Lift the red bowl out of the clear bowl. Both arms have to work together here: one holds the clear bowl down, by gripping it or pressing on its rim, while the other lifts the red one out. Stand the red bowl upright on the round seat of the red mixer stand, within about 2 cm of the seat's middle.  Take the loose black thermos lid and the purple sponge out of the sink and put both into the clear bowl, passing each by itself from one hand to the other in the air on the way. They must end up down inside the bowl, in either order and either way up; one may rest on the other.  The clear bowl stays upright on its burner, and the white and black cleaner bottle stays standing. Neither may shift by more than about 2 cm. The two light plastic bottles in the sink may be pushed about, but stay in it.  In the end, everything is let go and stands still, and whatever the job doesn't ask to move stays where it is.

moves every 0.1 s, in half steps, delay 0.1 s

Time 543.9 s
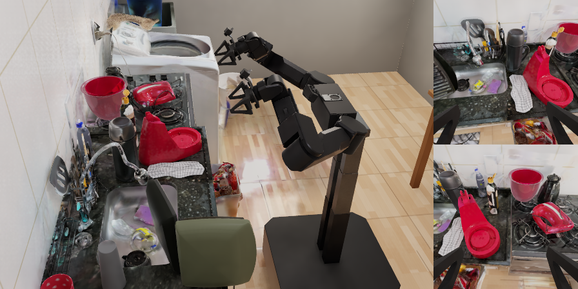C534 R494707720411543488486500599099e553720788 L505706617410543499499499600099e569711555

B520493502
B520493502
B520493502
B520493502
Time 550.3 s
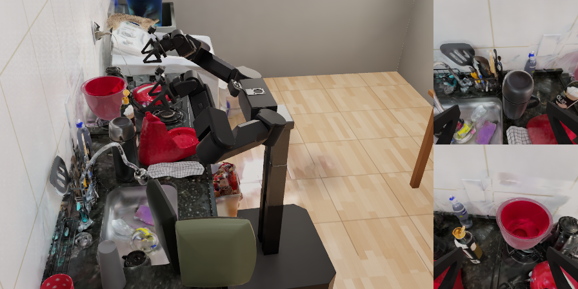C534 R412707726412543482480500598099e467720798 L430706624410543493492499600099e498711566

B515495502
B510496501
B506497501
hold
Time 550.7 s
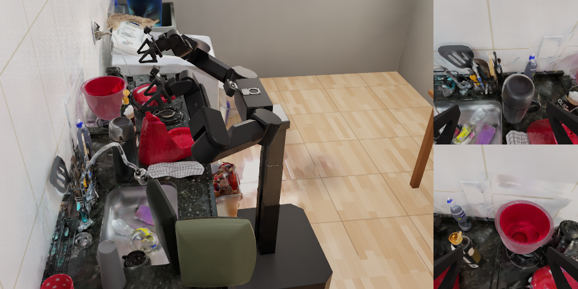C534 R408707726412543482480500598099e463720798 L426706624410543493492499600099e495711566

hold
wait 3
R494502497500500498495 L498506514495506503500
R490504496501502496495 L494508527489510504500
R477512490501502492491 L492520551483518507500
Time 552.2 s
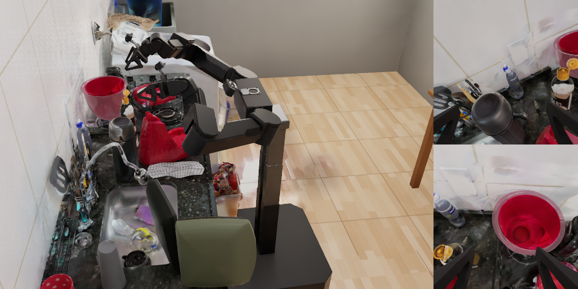C534 R392716721421561492488498599070e458710788 L421715652405527511521537590099e484708576

R459508488504508488494 L504526576470526509500
R458514483504508486491 L503534571470524508500
R458516483504508486494e491466454 L503534573470524508500
R458518483504508486491e493462452 L503536569469522507500
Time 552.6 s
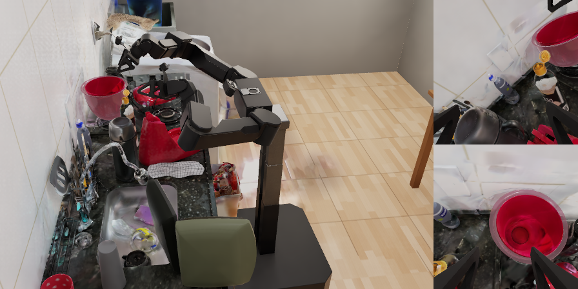C534 R384720718428569495491498600058e455706780 L421720667406525523533557575099e479706583

R459508492508510489495 L504534567468520509500
R460508486504510488491 L500534565466518509500e471492542
R459514488504510488494 L500536563466518509500e471494544
R460520486504508486491e491474444 L497540560469518505500
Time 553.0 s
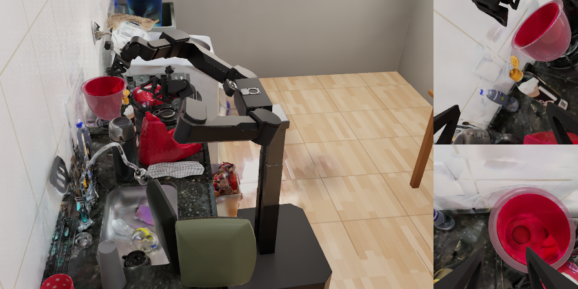C534 R376722716433574503497494600045e453701771 L422726680408525530538575555099e474704591

R459524488502510484495e493472440 L495546558467516507500
R459512493508512489491 L493544558468514509500
R461504488504510490494 L493544560466514509500
R461514488504512488491 L485542554466512509500
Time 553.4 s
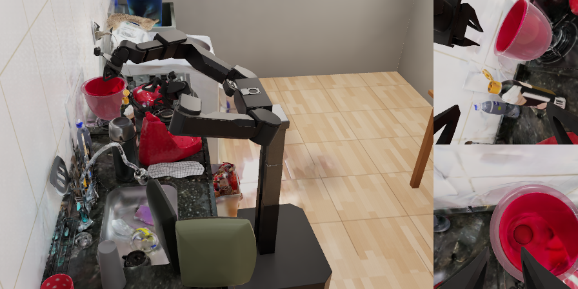C534 R369727713441581508502491600034e450698760 L421736691411529535540586531099e469702601

R459526490504512486494e489490427 L480542551466512511500
R461532490504510486491e489492425 L470542548468512511500e477500557
R460524498508512489494 L465542545470510509500e477506555
R466524497504510488491 L455540542472508508500
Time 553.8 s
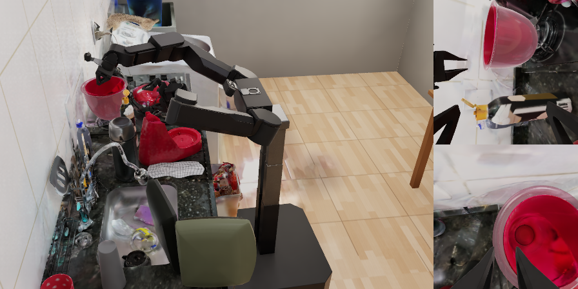C534 R362730711450585514506488599022e448697748 L417744701412530536535594506099e465700613

R470532497504510490494 L451546541473508506500
R479546503504508490495 L445538540475508506500
R485544506501506492500e494508471 L442530535477508504500
R493526503e501496478 L459516518487502504500
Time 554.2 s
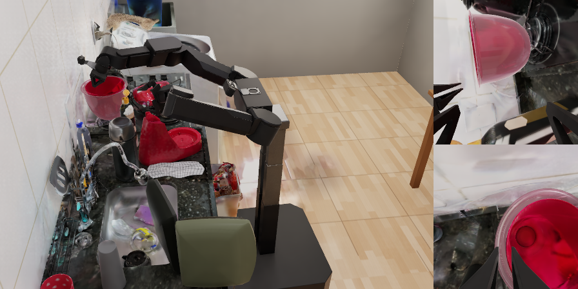C534 R358737710457589515510488599014e446699740 L408752710414536537532593485099e463700623

R497508508506502501500 L459504514491500505500
R500504500 L460504520490504502500
R502506498 L456504523490504502500e492510527
R504506501 L473502516e492514513
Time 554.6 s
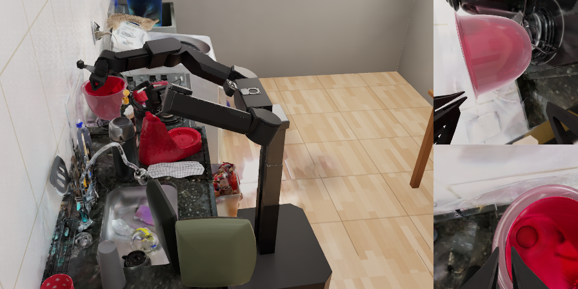C534 R357739712456588518512486598014e446700739 L401754713415538536531592477099e462700628

R504510499 L474496508500498500500
R504510503 L480498513498502498500
R503510505e504494503 L479496515
R503508505e506492501 L484496514498500500500
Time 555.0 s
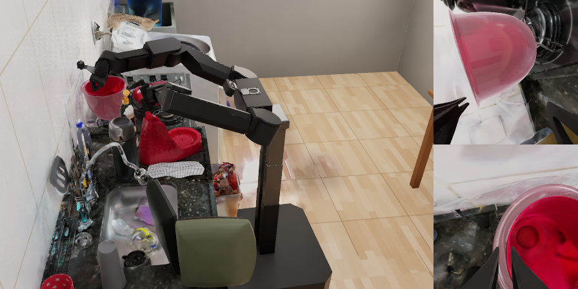C534 R358741711457589516511487599014e446699739 L396753714415538536531592476099e461701631

R503502507 L486498512
R504494501 L490498511e495510505
R504496501 L491498509498502498500e494512501
R504498501 L488498510
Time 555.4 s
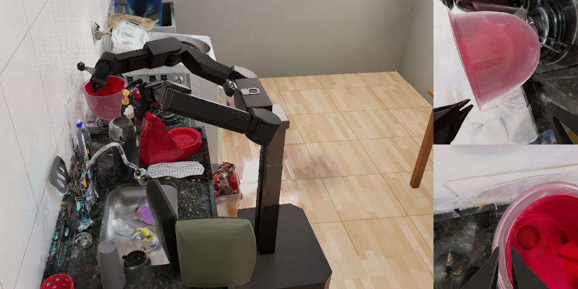C534 R358742712457588518511486598014e446699739 L394753716416540536532591473099e461701632

R504498503 L485496506
R504498503 L493498507
R504498503 L503502509
R504496503 L505504509
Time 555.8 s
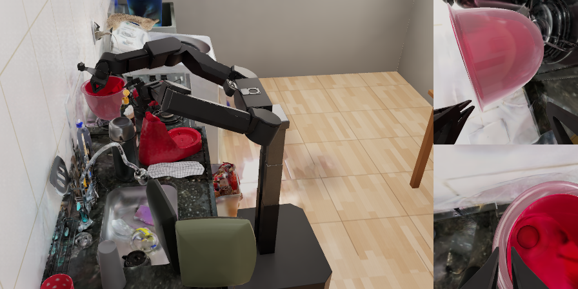C534 R358742712457588517511486598014e446699739 L392752716415540535532591474099e460702633

L505504509
L505504509
L503504507
hold
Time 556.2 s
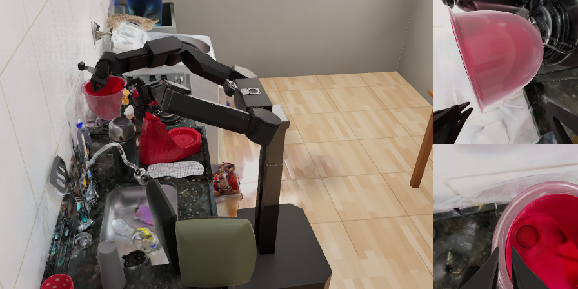C534 R358741712456588517510486598014e446699740 L393753716416540536532591474099e460702633

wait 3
R498504502 L498502502
R498508502 L495504503
R499514506 L489508504
R499520508 L485510506
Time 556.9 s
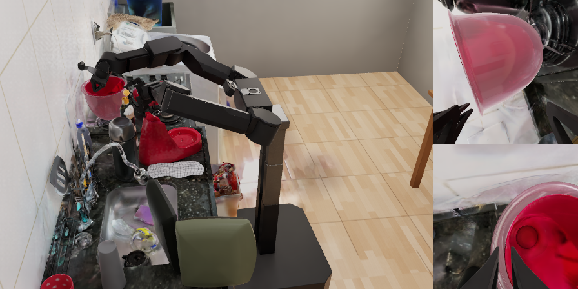C534 R358741712456588518511486598014e446699740 L392753718416540537532591474099e460703634

R499526506 L486514502
R500526502 L488514500
R502530500 L492514497e491522494
R502536500 L494516497e489522492
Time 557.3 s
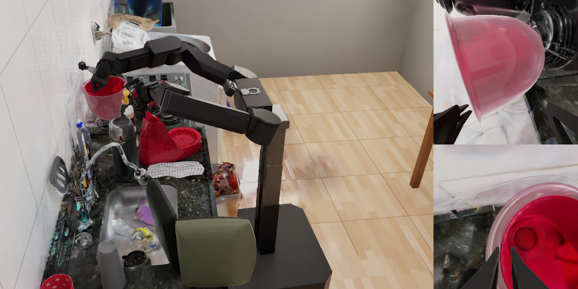C534 R358742714454587518511486598014e446699742 L390755719416539537531591473099e459705635

R502534500 L496512497
R500534498 L493502493
R501532496 L493502493
R502536498 L495504493
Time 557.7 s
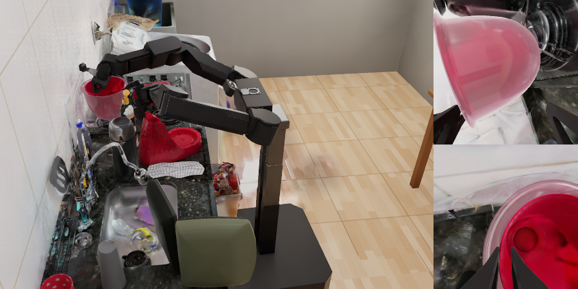C534 R358744714454587518511485598014e446700743 L391757719416540537532591474099e457707635

R502534498 L495506493
R502532498 L497508491
R500532498 L497510491e494516489
R500532498 L497508493e494514489
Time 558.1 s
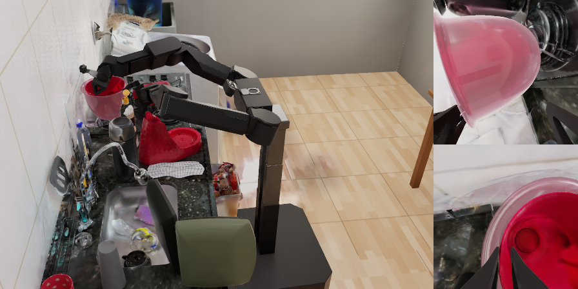C534 R358746715454587518511485598014e446700743 L390757719416539537531591473099e457708634

R502528498 L499508496
R502524498 L497506491
R502524498 L495506491
R500524498 L495506491
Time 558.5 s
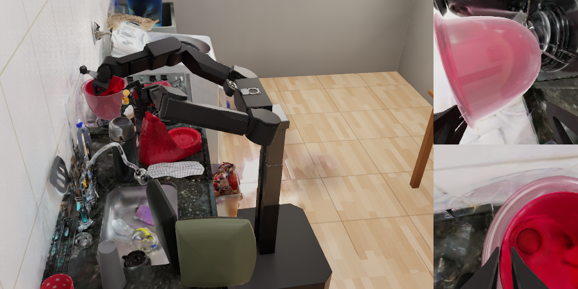C534 R358747715454587518511485598014e445701744 L391757720416539537531591474099e457709634

R500522498 L497504491
R500516498 L497504491
R500504500 L497502493
hold
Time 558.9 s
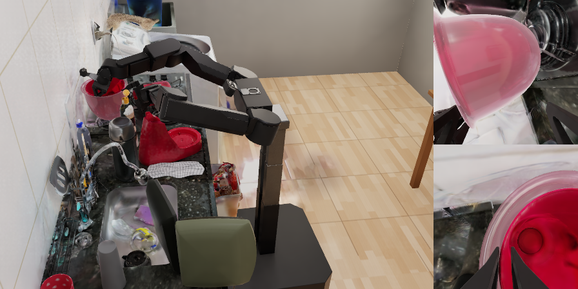C534 R358750715456588518511485598014e445702744 L390758719416540537532591474099e457709634

hold
hold
R500500500500512500495 L500502500
R500500500500522500500 L500504500
R497502495502514500490 L500504500
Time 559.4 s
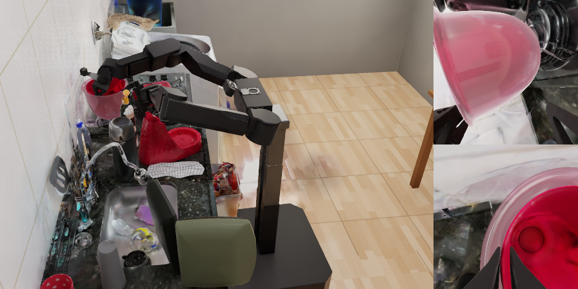C534 R358749716458588520519487597007e445702743 L390758719416539537532591475099e457709633

R498504489504504501494 L500504500
R499504496 L500504500
R496502499 L502504500
R496502499 L500504500
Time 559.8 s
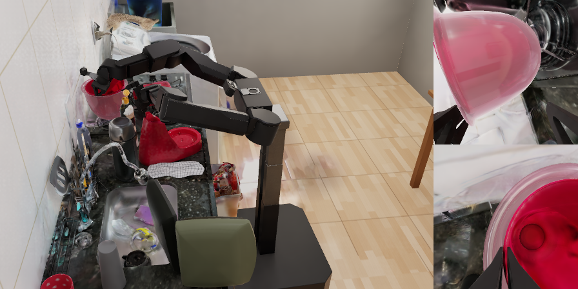C534 R358749715458588521520486597005e444702740 L390758719416539537532591475099e457709633

R498498498 L502504500
R499492496 L502504500
R499476494502498500496 L500504500
R499458492 L500504500
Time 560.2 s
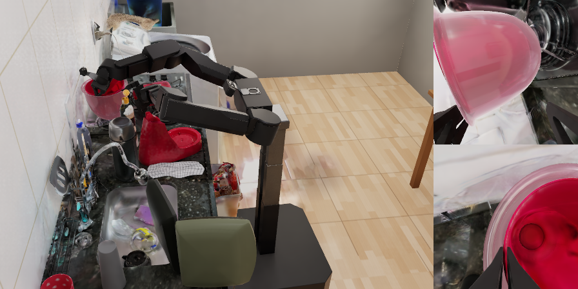C534 R358749715459589522520485597005e445702739 L390758719416539537532591475099e456709633

R498432489499494504496 L500504500
R498408488497490508496 Le495512493
R497394493494492509496 Le495514493
R507392497498490510496
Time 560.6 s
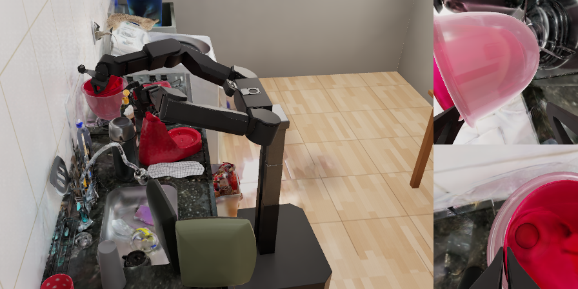C534 R359741713460590519514486598005e446699738 L390759719416540537532591474099e456710633

R513398496503484509497
R519400495505480509497
R524400500504480511497
R532404503505476509497
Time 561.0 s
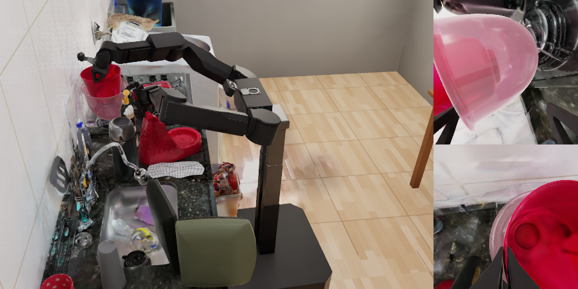C534 R361726711456588515501484599005e451691740 L390759719416540537532591474099e456711633

R534410503505474507497
R538410504503474509497
R542412503502474511497
R550416506502472511497 L502484498498500500500e501500492
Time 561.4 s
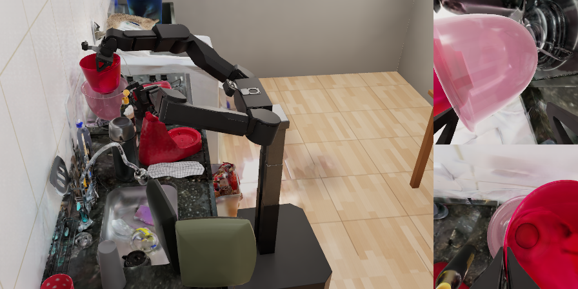C534 R367713711452587509483481597004e457685747 L390759718416540537532591474099e456711632

R556420505500470510497 L505470497496498499500e505492493
R564430502499470508497 L513446494500494498500
R570438503497470506497e558464556 L522432489500494498500
R579452502495468503497e560468558 L535420483504494501500
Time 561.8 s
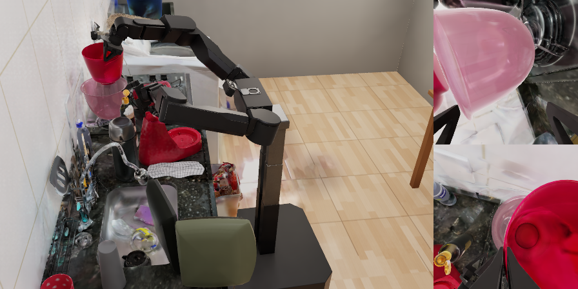C534 R378703711450586496463483592004e465680758 L392754716416544532537589473099e457709630

R579458513501472504497 L548428477506492499500
R581478513498472500497 L561452475507494497500
R580488509498472500497 L565458476507494495500e515488454
R587488498498468502497 L567464470509494493500e514494450
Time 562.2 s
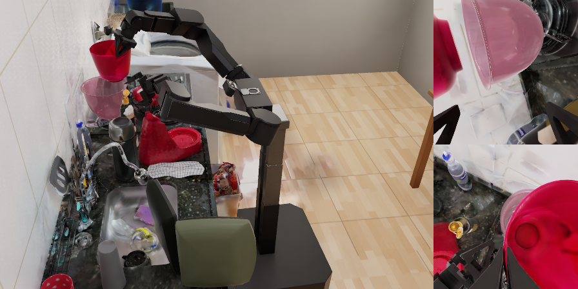C534 R391701714453587487448484584004e473678770 L400743709414545526541589481099e461704623

R590486494497468504497 L568468468511494494500
R588488494499470504497e548500554 L568476464509494493500
R588494494499472504497e545500548 L569476462509494493500
R586496493501472504497 L565476458511492492500
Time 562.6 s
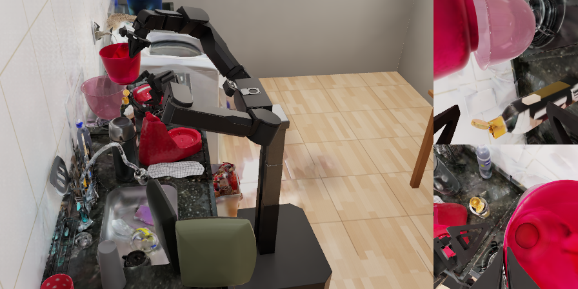C534 R406701713457587476432486572004e478680780 L411738700415549522548587492099e463703612

R584502493502472502497 L562480455511492492500
R580504490499474504497 L560484453511492494500
R585502485499474506497 L560488451511492492500
R585504485501474506497 L558492451510492489500e540474454
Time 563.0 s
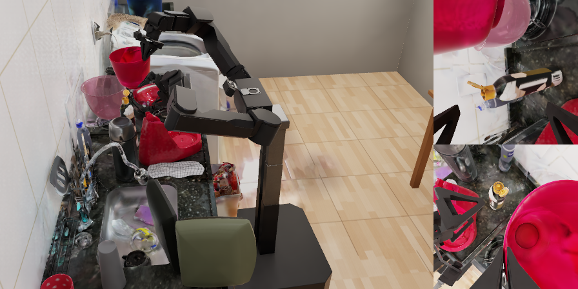C534 R421706711464588469419488558004e483682788 L421736688418554519556582508099e469702601

R583508485501474504497 L555496448511490492500e544470452
R582512483499476504497 L552494441509488495500
R578512482499478506497 L552508441508490489500
R578514480501480506497 L550510443512490490500e547488449
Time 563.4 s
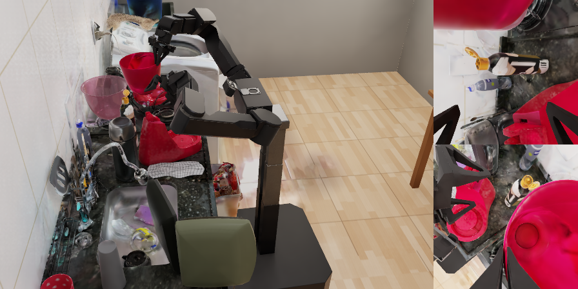C534 R433710708469588464412489547004e486684792 L428735677420557515559578519099e476700592

R578516478501482506497 L548510443514490490500e553484450
R576518478501482506497 L547510436507488491500
R574522477501482508497e503514517 L542514438511488492500
R572524477499482508497e498516514 L542522440514488490500
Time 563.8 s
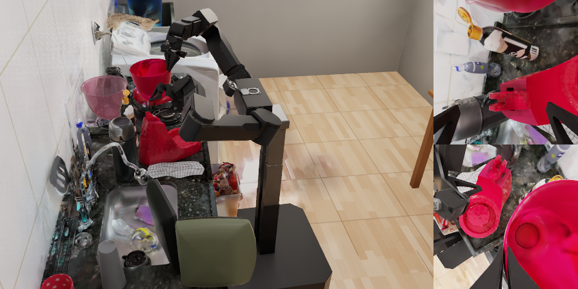C534 R446715703472588461409487538004e488685794 L435737665422562513562571534099e484701581

R573528473499480504497 L540526440514488490500e556500450
R565540474502486500497 L533534443514486490500e556502454
R564538468501486504497 L530536436509484491500
R566538468503484505497e478500486 L529538442514486490500
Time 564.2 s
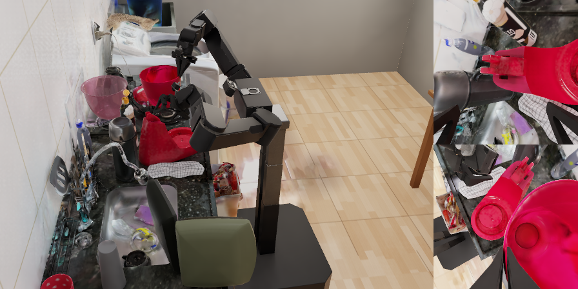C534 R459721697474586456405487530004e486686794 L441742651425565512561561551099e495706570

R564540464505482505497e467500477 L524546441516486488500
R563544459504482503497 L519552442516486488500
R561546461506484503497 L519552442514484488500e547534461
R557546462505484505497e456494457 L517552446516484490500e546534465
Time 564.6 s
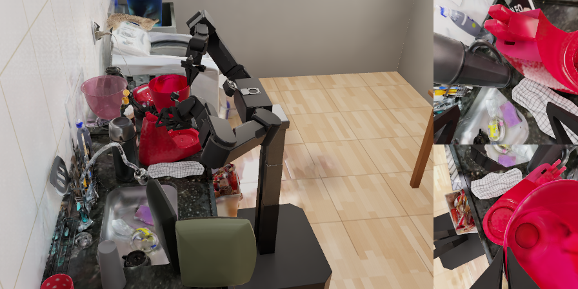C534 R469729689477586455404486523004e480685788 L442750638427568511557550565099e504714561

R550550463503488505497e443504452 L516552448515484492500
R551558461502484500497 L515556446516484490500
R541552472504486503497 L514556448516484490500
R527542482501490504497 L510556447517482493500
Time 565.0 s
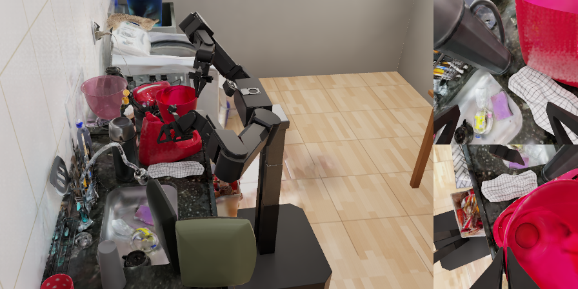C534 R475737682480586454402486517004e472686781 L443759628429570511551540576099e512720555

R521542485502492502497e441528460 L512556451517484493500
R515530492504494501497e440536468 L510558451517484493500
R520516489500490498497 L506558450517482495500
R509498497499494506497 L506560448517480493500
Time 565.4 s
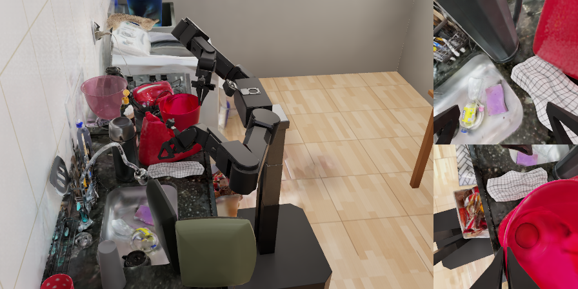C534 R477744681484588455402489515004e464689775 L444769618429569512543529586099e521728550

R505494497497496508497e481518493 L500560449518480491500e532538487
R504494499497496506497e473526492 L492560448515480492500e526534490
R511502496498494500497 L488556449515480494500
L479552452513480492500
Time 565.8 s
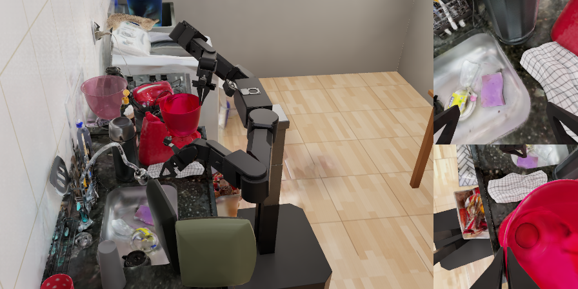C534 R478744680483587454402488513004e461692774 L443780609430571511532517593099e526734548

Re476524488 L473558455514482490500
Re470530487 L466556458511484492500
R507502495 L459556463506490489500
L449554476504496486500
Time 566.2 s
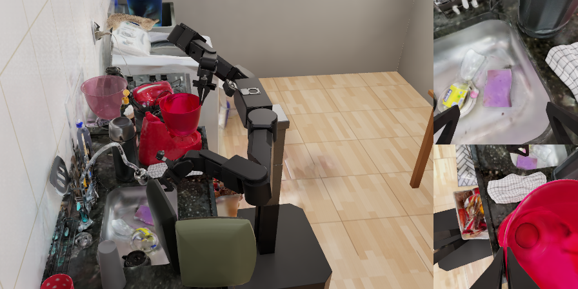C534 R478743680482587454402487513004e458695773 L438790600433574510523508597099e525736548

Re477526490 L442550483504496486500
Re474528488 L450550486504498488500
R507504497 L463548490504500490500e464524508
R500500502 L475546492502502490500e471524505
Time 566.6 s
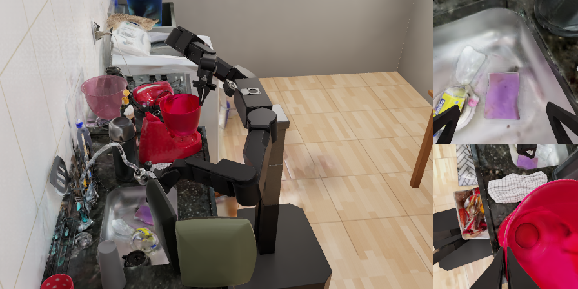C534 R478744680482587454402487513004e456697772 L429800598440579512524503597099e518739550

L476532498503502492500
L474518498
Re485518494 L480510501500502498500
Re485518492 L489514504
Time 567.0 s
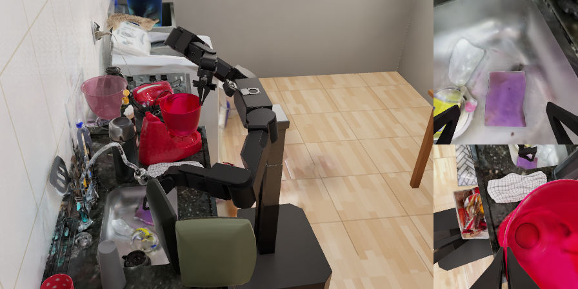C534 R477742680480586454402485515004e455698771 L426806597443581513525502597099e514741550

R504506499 L491516505503502496500
L493518507
L491516505503502496500
L493516507
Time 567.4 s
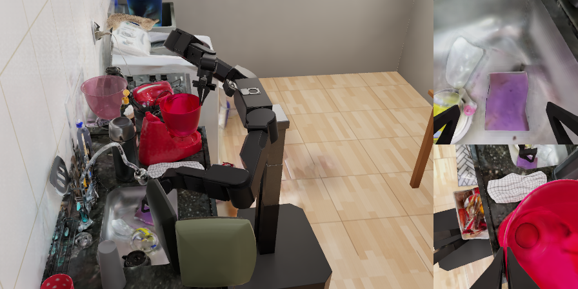C534 R478743680481587453402486514004e454699771 L424808596444582515527501596099e513742551

L493512505
L497510508
L499504508
L498504510
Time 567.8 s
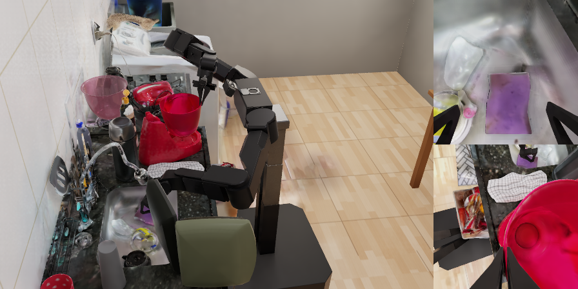C534 R478743680481587454402486514004e454699771 L424809596444582515526500596099e512743551

L498504510
L498504510
L499502508
hold
hold
